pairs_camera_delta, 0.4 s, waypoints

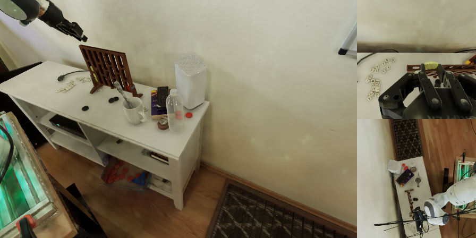R -422 -352 787, 34 22 91, 89 25 -39, 30. Camera 570, -4 -71 -70

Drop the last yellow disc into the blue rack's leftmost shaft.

position x=-20 y=-5 z=+18 rotation rx=+0.6 ry=-3.9 rz=+1.6 grip=-30
